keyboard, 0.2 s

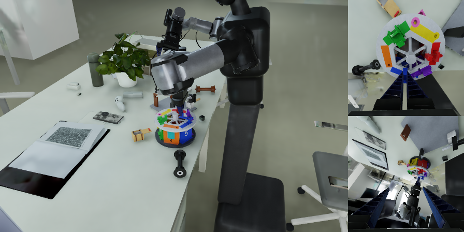R -37 533 1389, -22 69 -69, 95 30 0, 95. L 33 683 1082, -1 100 1, 31 0 95, 10. Camera 834, 0 54 84, 100 0 0

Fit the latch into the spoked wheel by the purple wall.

L> a1 f7 x10
